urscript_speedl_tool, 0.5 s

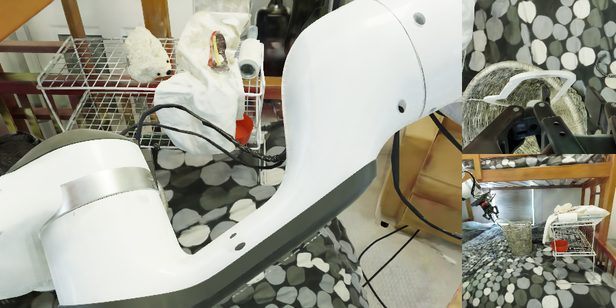R -136 471 359, 19 77 60, 21 57 -80, 40. Camera 807, 0 64 77, 100 0 0

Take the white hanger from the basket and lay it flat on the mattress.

speedl(in_tool([0.001, 0.002, 0.063, 0.00, 0.04, 0.00]), a=5)
rq_move(139)
